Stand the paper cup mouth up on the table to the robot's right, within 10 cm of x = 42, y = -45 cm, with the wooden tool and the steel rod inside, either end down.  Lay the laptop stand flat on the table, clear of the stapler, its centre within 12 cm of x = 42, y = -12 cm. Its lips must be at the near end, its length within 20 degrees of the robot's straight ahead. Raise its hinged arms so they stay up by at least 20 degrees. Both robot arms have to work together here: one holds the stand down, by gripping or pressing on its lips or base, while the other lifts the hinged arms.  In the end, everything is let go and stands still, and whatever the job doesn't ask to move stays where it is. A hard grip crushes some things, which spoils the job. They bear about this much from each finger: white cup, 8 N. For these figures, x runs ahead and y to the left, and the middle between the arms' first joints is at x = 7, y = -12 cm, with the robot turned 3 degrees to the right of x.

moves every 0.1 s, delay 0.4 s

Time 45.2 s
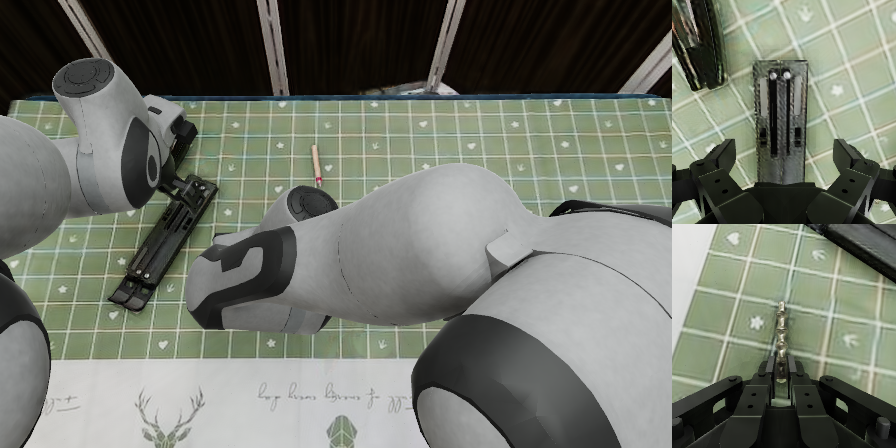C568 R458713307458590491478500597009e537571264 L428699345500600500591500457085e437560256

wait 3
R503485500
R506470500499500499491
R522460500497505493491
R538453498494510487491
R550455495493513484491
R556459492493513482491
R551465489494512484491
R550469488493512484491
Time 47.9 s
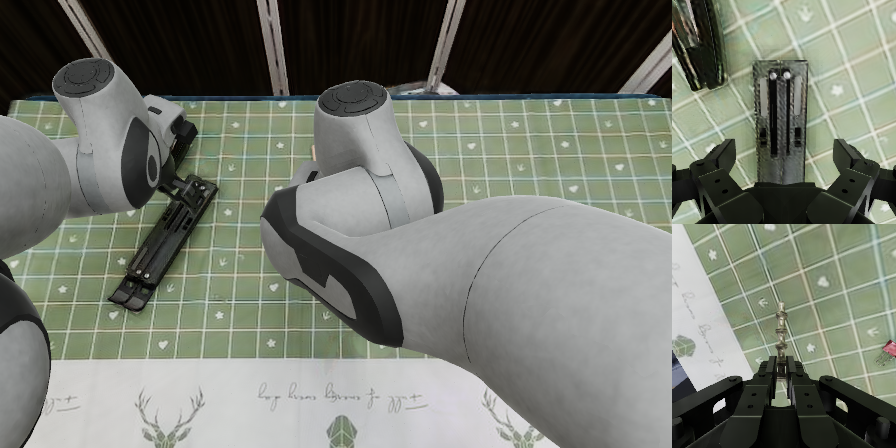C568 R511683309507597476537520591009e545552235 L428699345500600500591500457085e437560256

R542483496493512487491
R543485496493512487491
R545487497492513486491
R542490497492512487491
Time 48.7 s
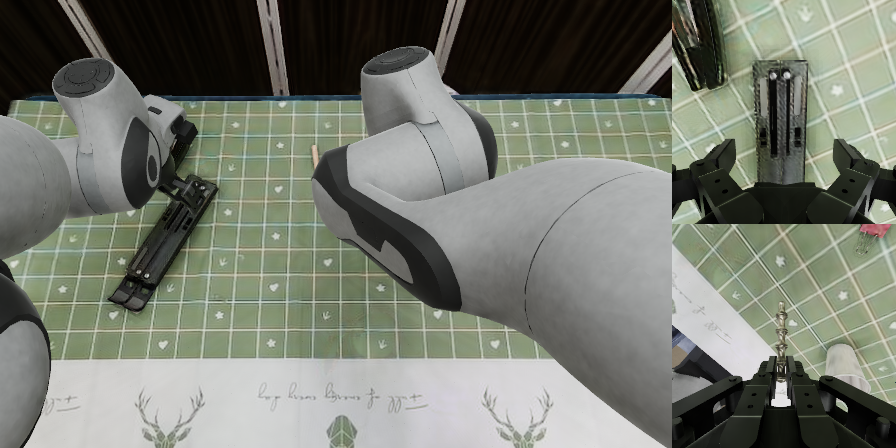C568 R538677308525589462562515577009e548553237 L428699345500600500591500457085e437560256

R543494498492513487491
R541493498492513487491
R536493498492511489491
R529493499493510490491
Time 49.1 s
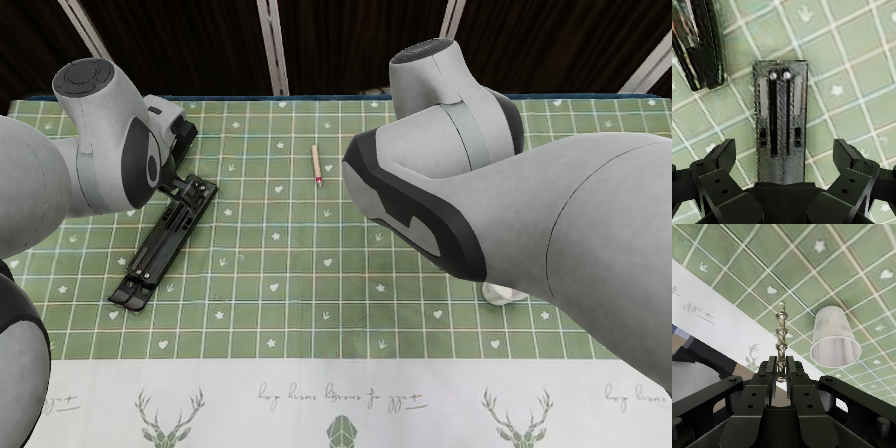C568 R553676309532582453573510567009e550555242 L428699345500600500591500457085e437560256

R523493499494508492491
R518492499495507493491
R514492498495506494491
R512491497496505495491
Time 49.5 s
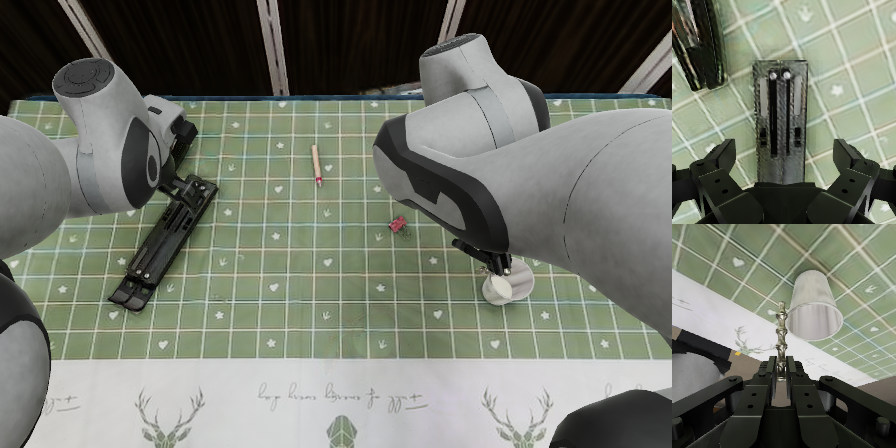C568 R563677309535577447580505559009e551557246 L428699345500600500591500457085e437560256

R511491497496504496491
R511491497496504496491
R511491497496504496491
R511492497496504496491
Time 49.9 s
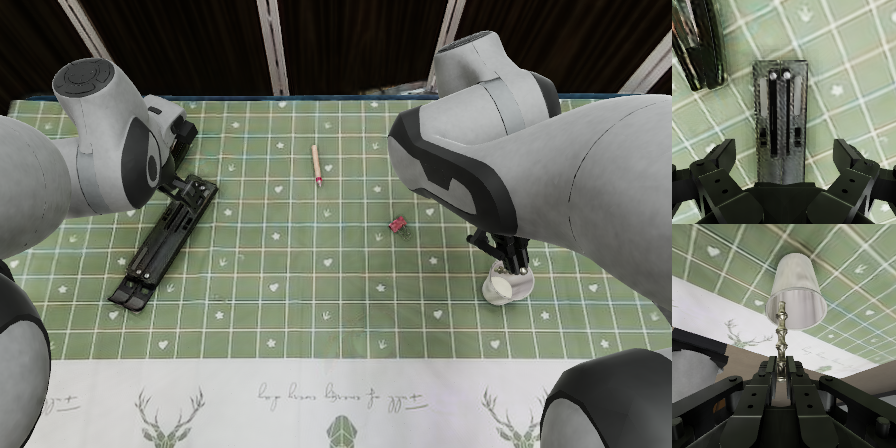C568 R568677309536574443584501555009e552558250 L428699345500600500591500457085e437560256

R507492497496503497491
R504492497496503498491
R502491497497502499491
R501491497497502499491
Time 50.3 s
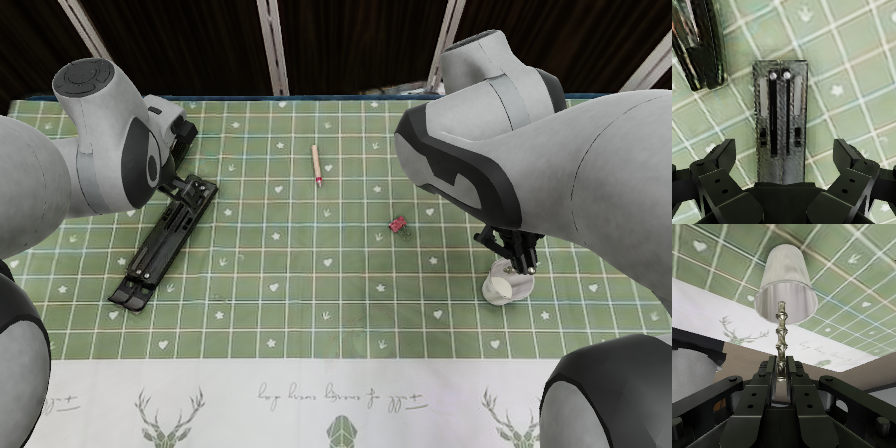C568 R571677309537572441585500553009e552559251 L428699345500600500591500457085e437560256

R501491496497502499491
R501491496497502499491
R500493497
R499495498
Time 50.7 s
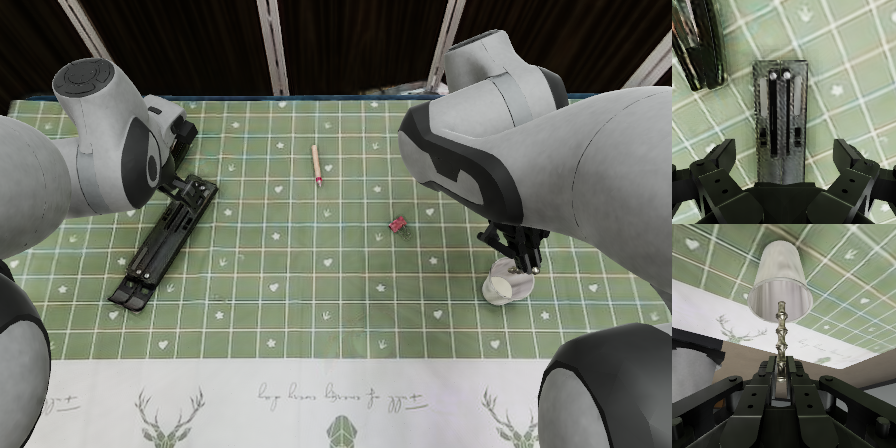C568 R572677309537571440585499552009e552560252 L428699345500600500591500457085e437560256

R498498499
R497500499
R497500499
R497501499
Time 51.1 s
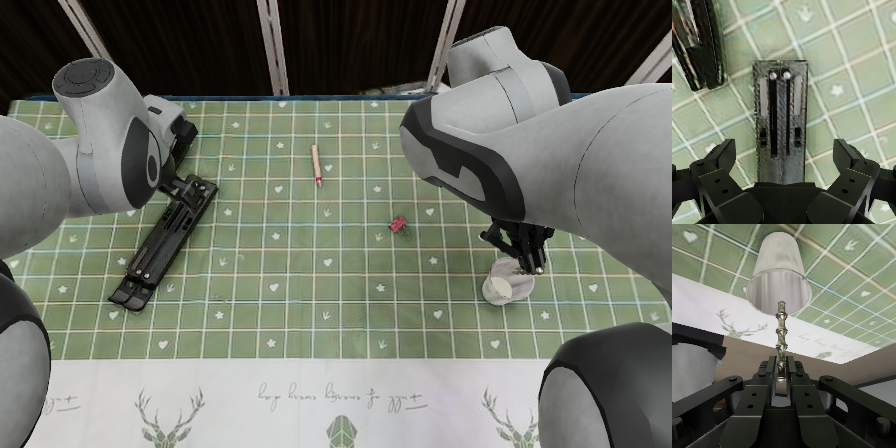C568 R573675309537569438586499551009e552560252 L428699345500600500591500457085e437560256

R498501499
hold
hold
hold
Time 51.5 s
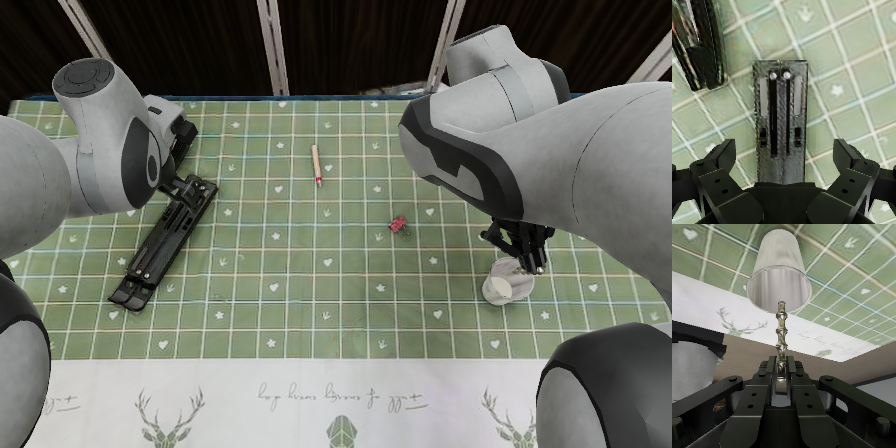C568 R572674309537569438586499551009e552560252 L428699345500600500591500457085e437560256

hold
hold
hold
R500512500
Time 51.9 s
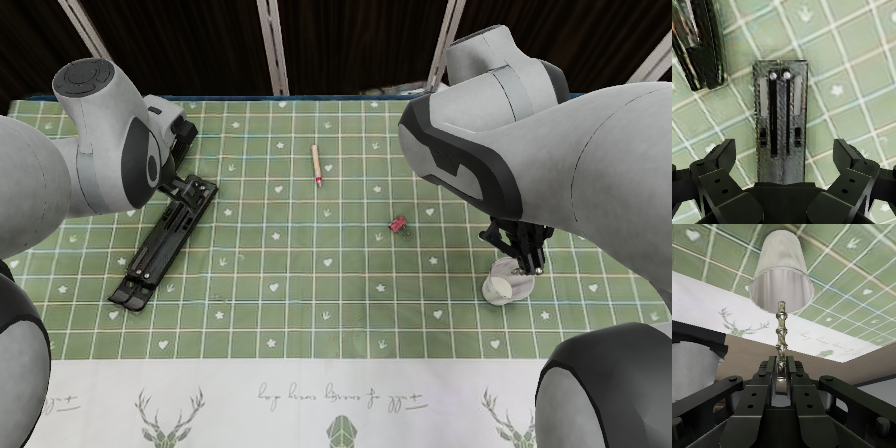C568 R572675308537569437586500551009e552561253 L428699345500600500591500457085e437560256

R500524499
R500536499
R500541500
R500535500
R501530500
R501525501
R501521502503499500491
R501519502503499500491
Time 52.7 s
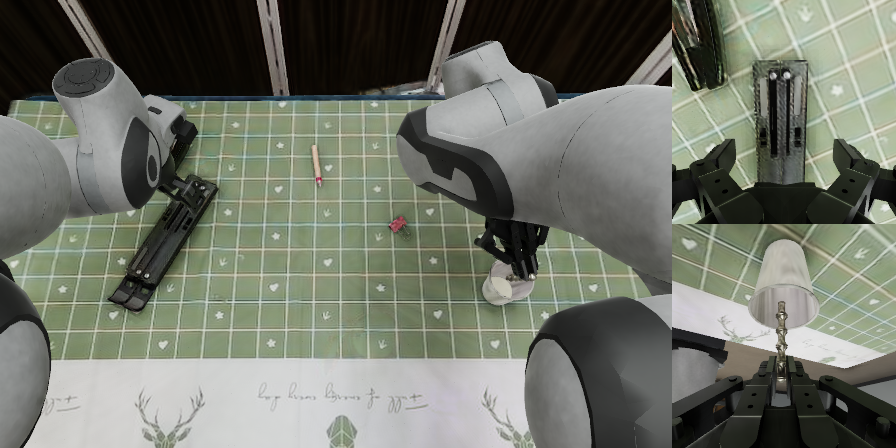C568 R572684308536568436586501551009e552563257 L428699345500600500591500457085e437560256

R502516502503499500491
R502514502503499499491
R502514502503499499491
R502514502503499499491
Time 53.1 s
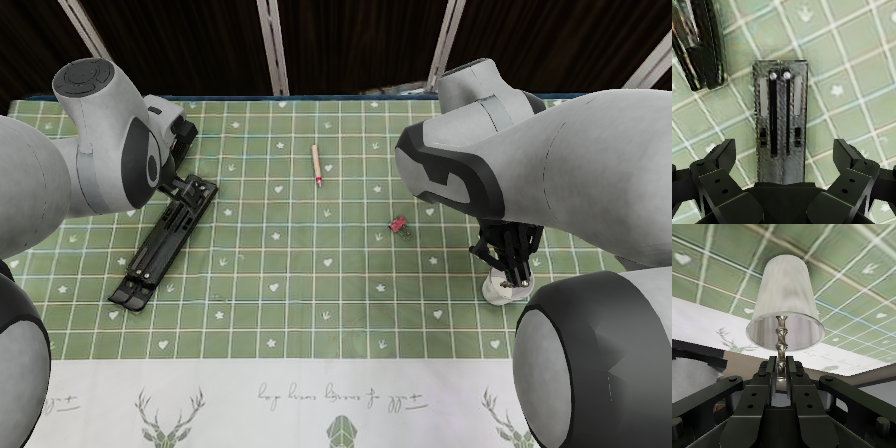C568 R571689308536568436586502551009e552565260 L428699345500600500591500457085e437560256

R502514502503499499491
R502512502503499499491
R503509502503499499491
R503506503503499499491
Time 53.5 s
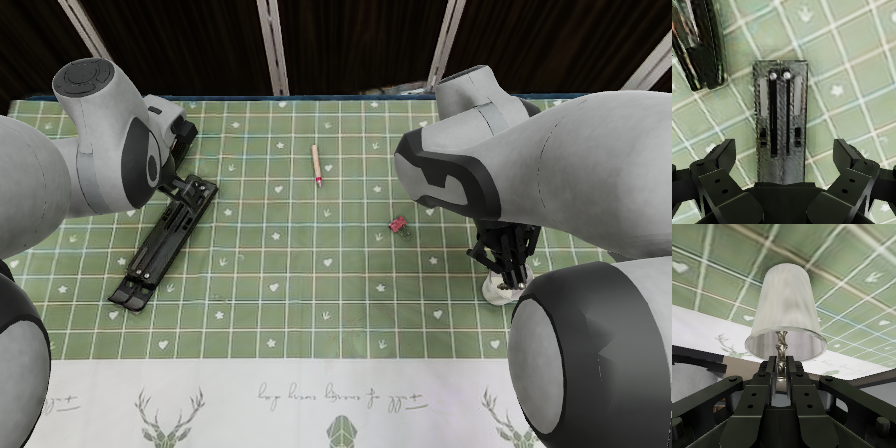C568 R571692307536568436586502550009e552566262 L428699345500600500591500457085e437560256

R503505503503499499491
R503504503503499499491
R503503502503499499491
R503502500
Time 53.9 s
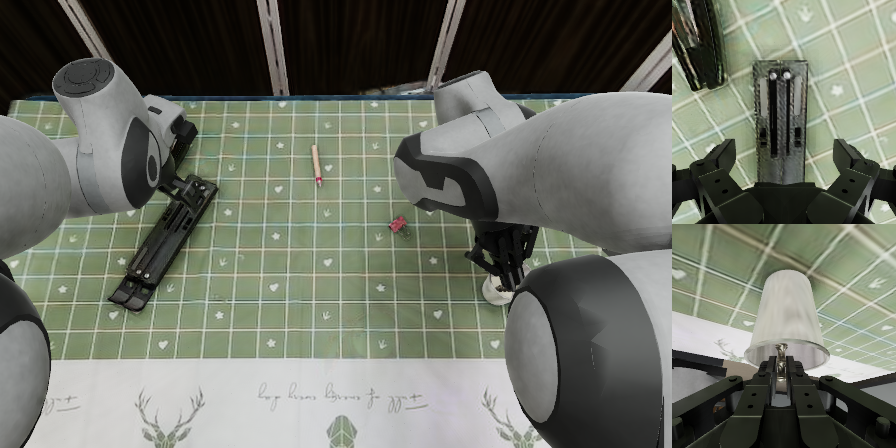C568 R571694307536568436587502550009e552567263 L428699345500600500591500457085e437560256

R502501499
R501500498
hold
R500498499
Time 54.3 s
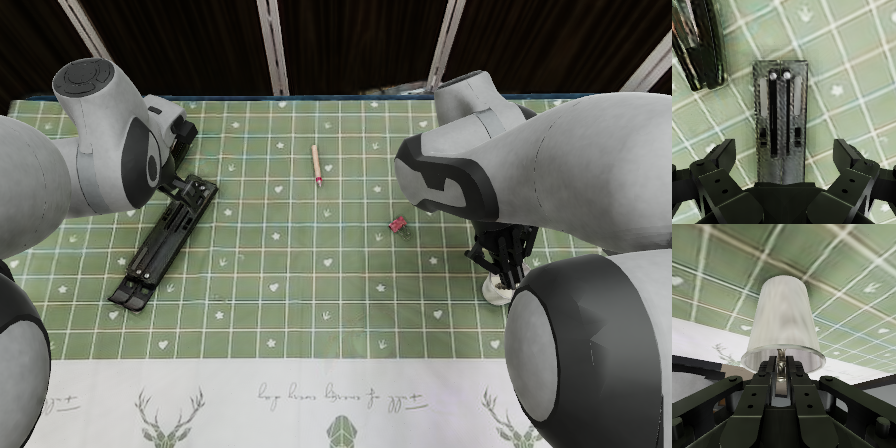C568 R572695308536569438586500550009e552567263 L428699345500600500591500457085e437560256

R500497500
R500497500
R500497500
R500498499
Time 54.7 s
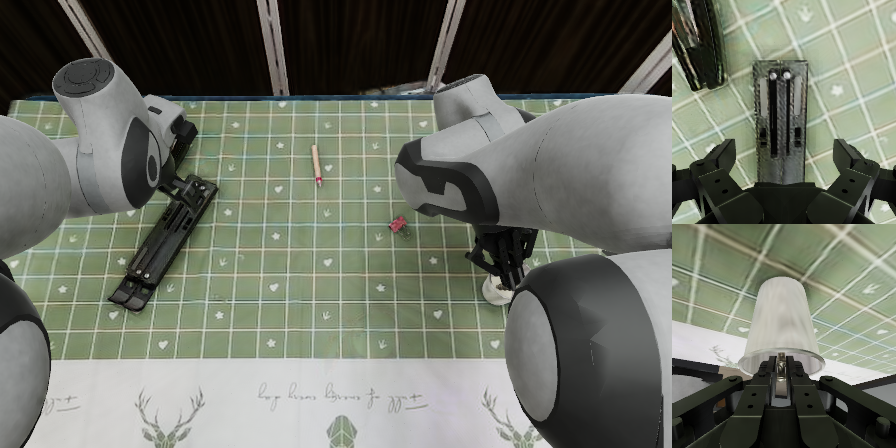C568 R572696308537569438586499551009e552567263 L428699345500600500591500457085e437560256

hold
hold
hold
hold
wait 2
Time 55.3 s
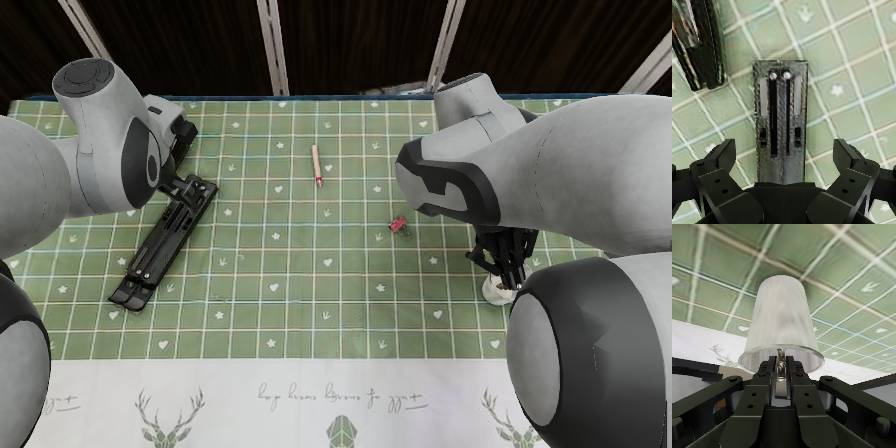C568 R572695308537569438586499551009e552567262 L428699345500600500591500457085e437560256

R500500501500500501514
R500500501500500501512
R500500501500500501512
hold
hold
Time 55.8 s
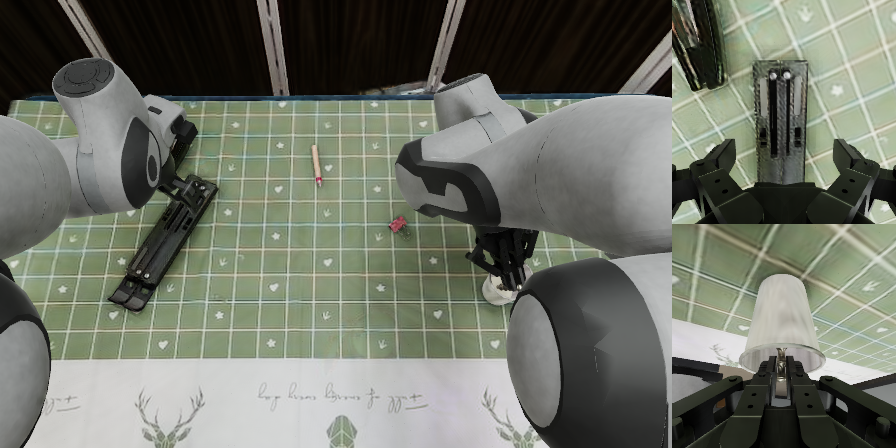C568 R572695308537569438586499551014e552567262 L428699345500600500591500457085e437560256

hold
hold
hold
hold
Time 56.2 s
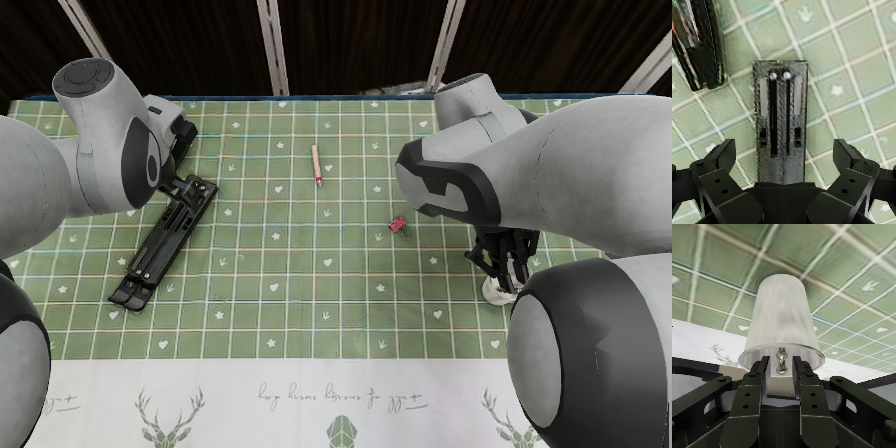C568 R572695308537570438586499551021e552567262 L428699345500600500591500457085e437560256

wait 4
R495486505
R491473510
R478472518505502502500
R467476523510504504500
R468484519510504504500
R465494520513505503500
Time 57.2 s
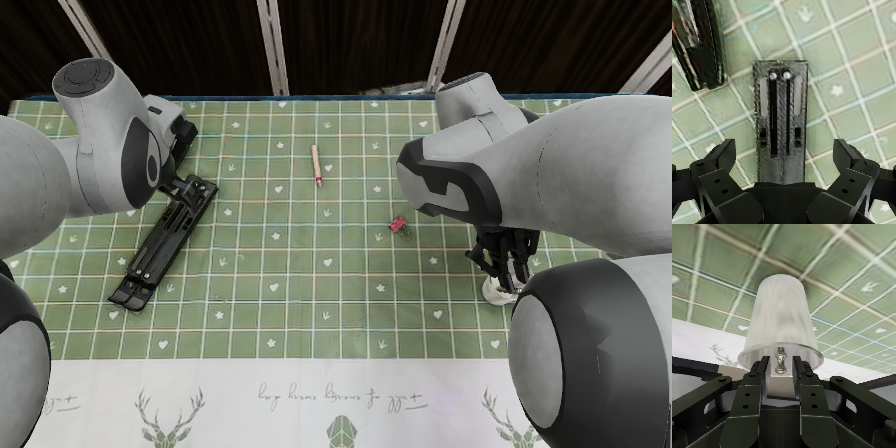C568 R572694309537570439586499551021e552566261 L428699345500600500591500457085e437560256

R463503521515506503500
R462508520515507503500
R459510519515507504500
R458510519516508504500
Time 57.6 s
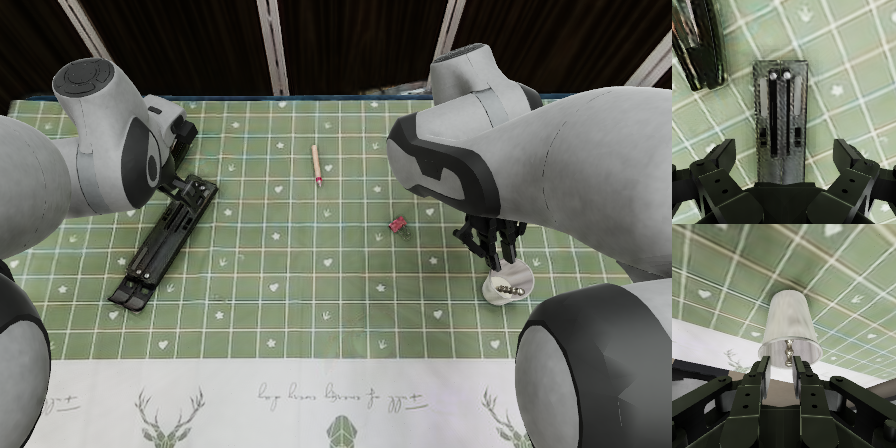C568 R562688317531580448587499549021e551563257 L428699345500600500591500457085e437560256

R460509518516508504500
R459508518516508504519
R458508519517508504519
R460508518516508504515
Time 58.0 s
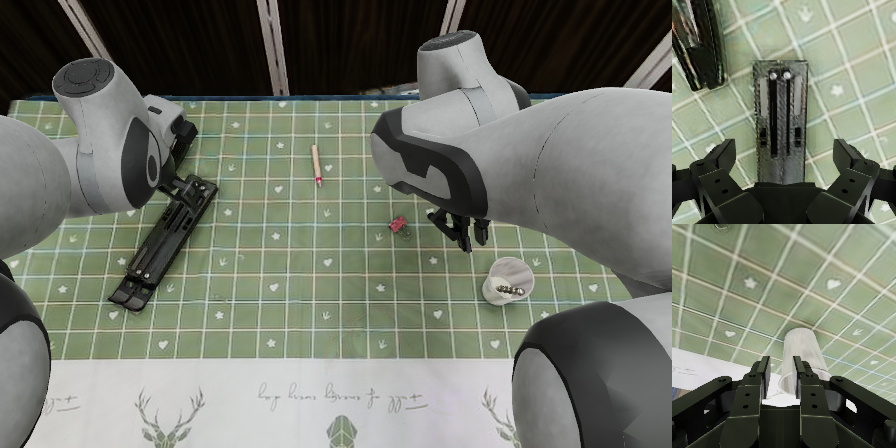C568 R552690324524588459589497546021e550562256 L428699345500600500591500457085e437560256

R459508518516508504506
R458508518516509505500
R460508517515509505500
R460509517515508505500
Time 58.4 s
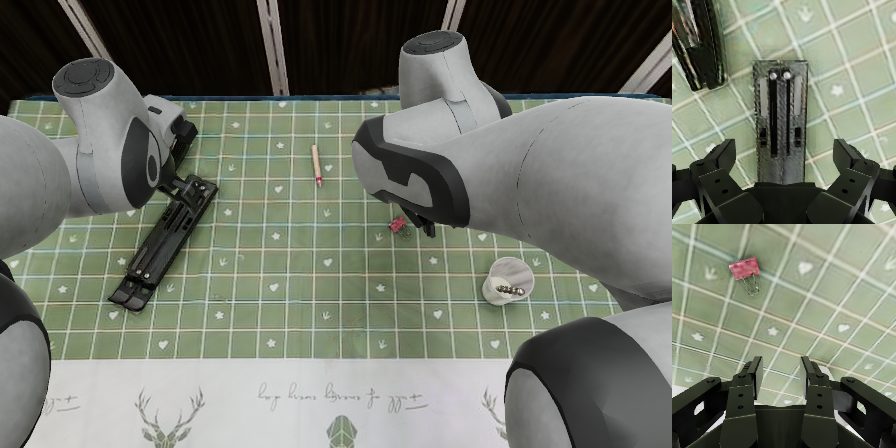C568 R538693333516596476591494540040e548561254 L428699345500600500591500457085e437560256

R459509518516508505500
R460510518515508505500
R459512519515508506500
R458514521515508506500
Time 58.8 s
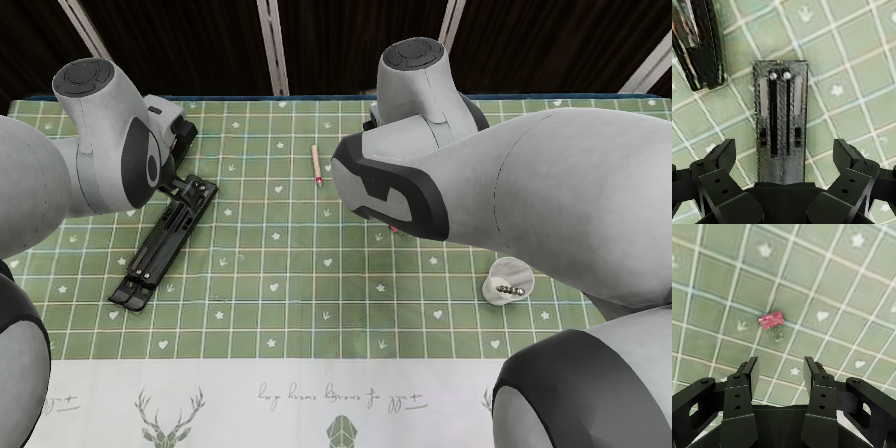C568 R528694340510599490593494535040e547561254 L428699345500600500591500457085e437560256

R460515521515508505500
R460517522515508505500
R461518523515508505500
R464517523515507504500
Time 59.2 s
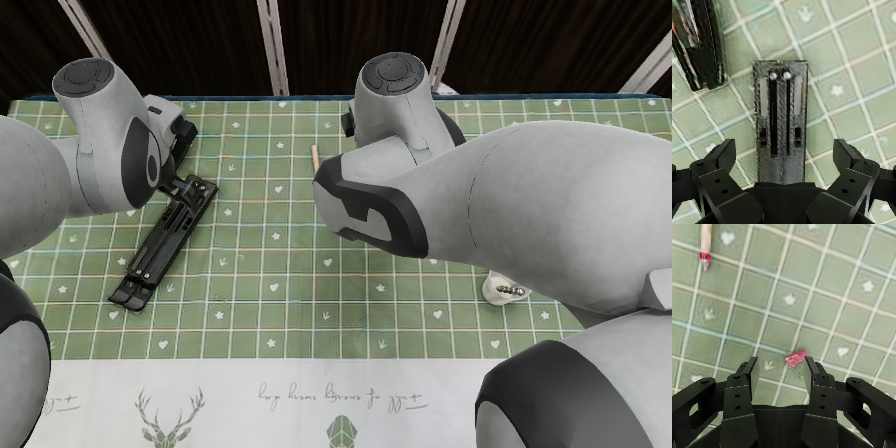C568 R514695347502600509596495528040e544562255 L428699345500600500591500457085e437560256

R468517521513507504500
R473516519511506503500
R477514517509506503500
R482512517508505502500
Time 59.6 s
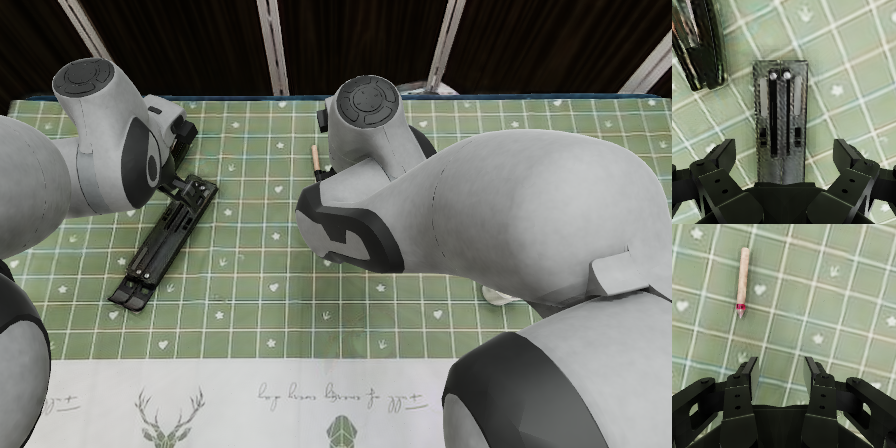C568 R503697354497597525597497523040e539565257 L428699345500600500591500457085e437560256

R486511515506504501500
R488511514505504500500
R489511512504503500500
R489510512504503500500e487512509
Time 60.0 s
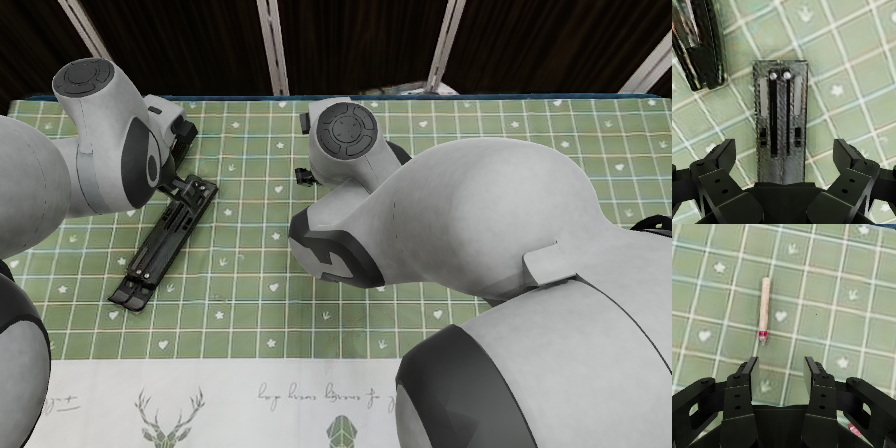C568 R496698357494594534598499519040e535567259 L428699345500600500591500457085e437560256

R489511511504503500500
R490511511504503501500
R491511510503503501500
R493510509502503500500
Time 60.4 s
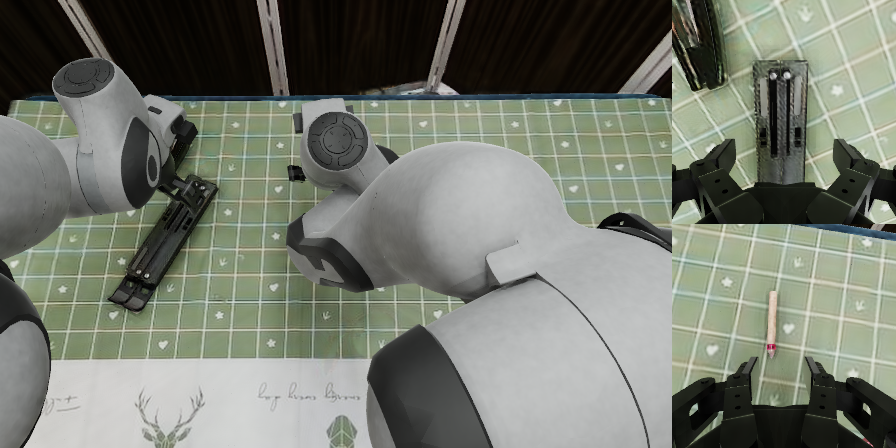C568 R493699359493592538598500518040e532569259 L428699345500600500591500457085e437560256

R495510507
R496509506
R497508506
R497508505
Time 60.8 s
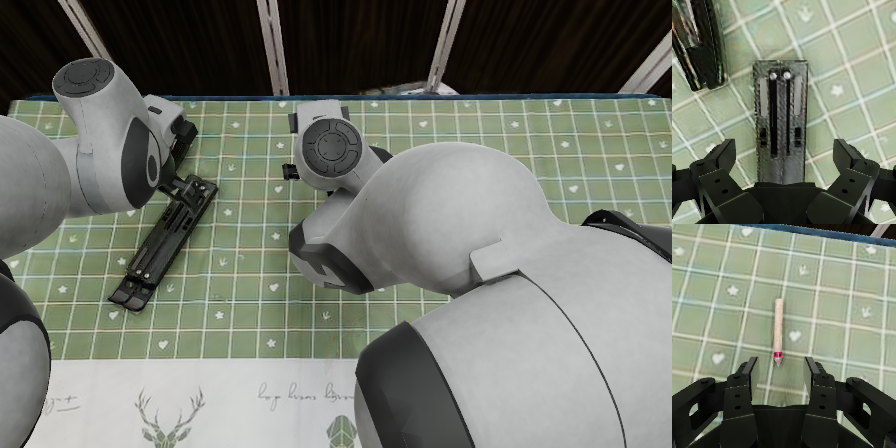C568 R491699360492591541599501517040e530570260 L428699345500600500591500457085e437560256

R498508505
R498508504
R498507503
R498504502
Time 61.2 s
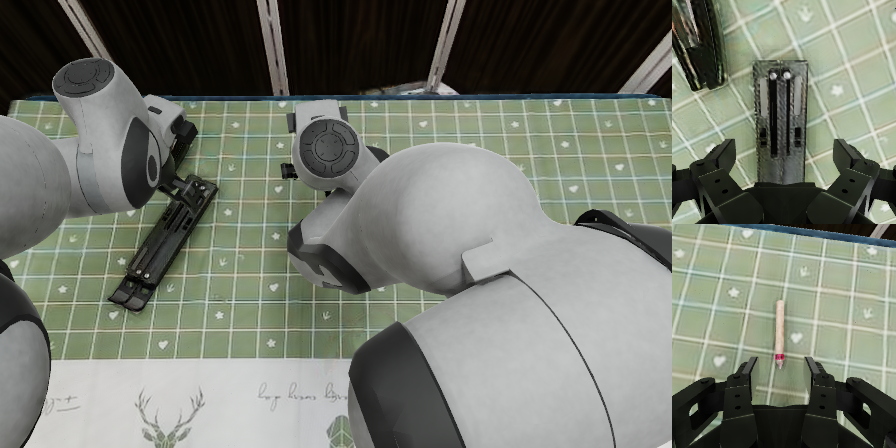C568 R491699361493591541599500516040e529571261 L428699345500600500591500457085e437560256

hold
hold
R501497500
R501498499
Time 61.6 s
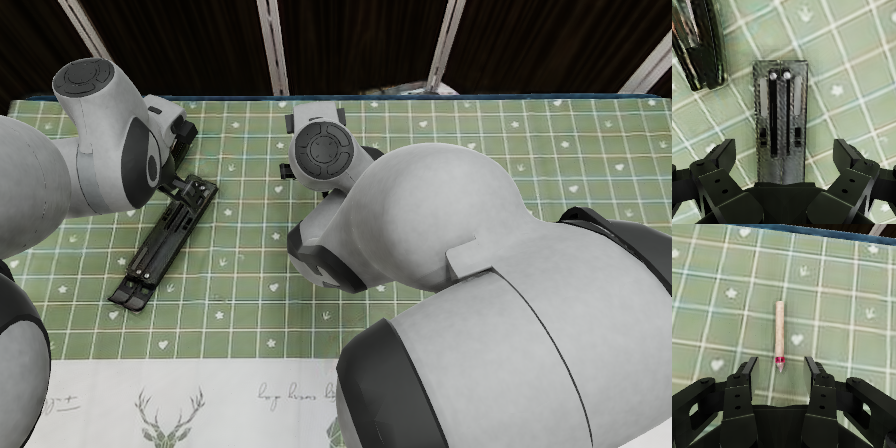C568 R490702362494591541599500515040e528572261 L428699345500600500591500457085e437560256

R501498499
R501498498
R501498498
R501498498
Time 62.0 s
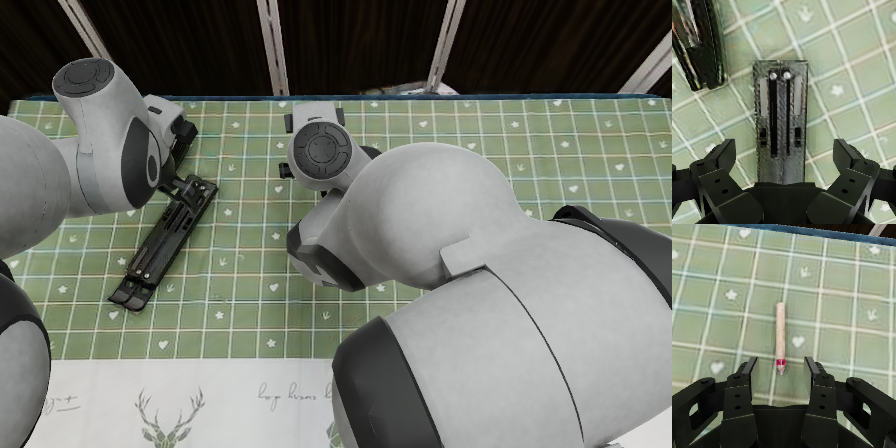C568 R490702362494591542599500515040e527573262 L428699345500600500591500457085e437560256

R501498498
R501498498
R500507503
R499515507
R498516507
R497521511
R497523514
R497522515
R497520515
R496518514
R496516514
